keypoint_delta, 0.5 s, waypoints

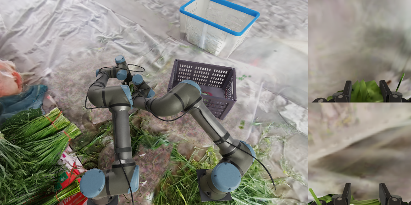R -134 1198 899, -3 96 28, -80 14 -58, 45. L -213 1201 994, 18 98 -1, 80 -14 59, 44. Camera 1237, -1 83 56, 100 1 0

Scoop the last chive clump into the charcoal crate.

R497503504496500496504499502 L503500497498500494505499499
